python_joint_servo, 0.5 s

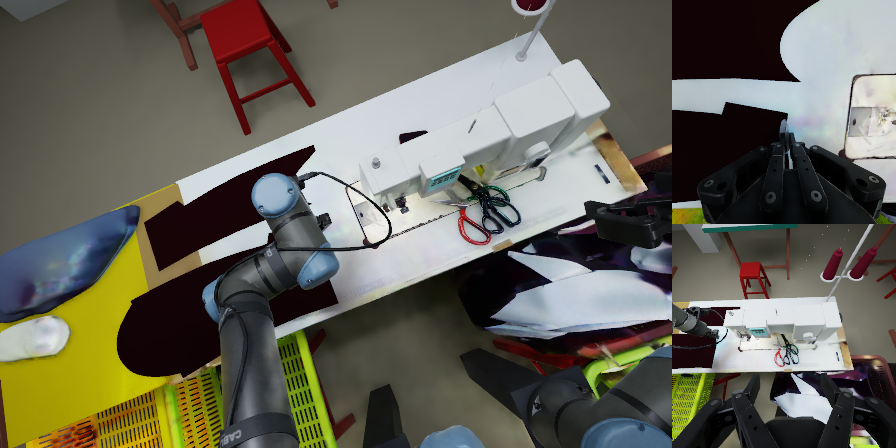R joints -73 -54 -111 -79 83 16, 369 -267 430, 47 0 -88, -1 -100 -1, 88. L joints -82 -113 -107 -52 91 8, 577 157 51, 0 0 -100, -1 -100 0, 9. Camera 357 61 880, 26 3 -97, -37 -92 -13
right.servo_j([-1.273, -0.937, -1.940, -1.380, 1.452, 0.277])
right.gripper.move(0.088)
left.servo_j([-1.430, -1.970, -1.861, -0.902, 1.588, 0.148])
left.gripper.move(0.009)

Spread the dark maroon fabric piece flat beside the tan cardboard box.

left.servo_j([-1.442, -2.023, -1.881, -0.833, 1.588, 0.136])
left.gripper.move(0.000)
